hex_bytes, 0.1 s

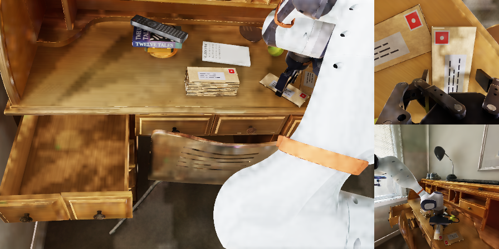R 413 705 785, 3 100 3, -64 5 -76, 86. Camera 713, 9 76 64, 99 -11 0

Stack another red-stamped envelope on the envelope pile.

7FC7FE80280080080079D
